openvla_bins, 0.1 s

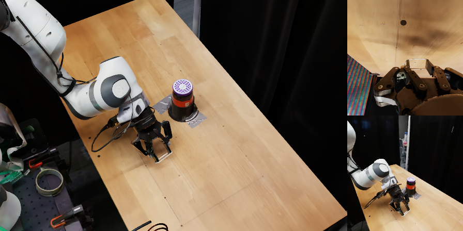R -36 127 1270, 44 85 28, 78 -52 36, 43. Camera 1157, -1 -56 -83

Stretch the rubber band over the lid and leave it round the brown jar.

128 128 127 128 127 128 132
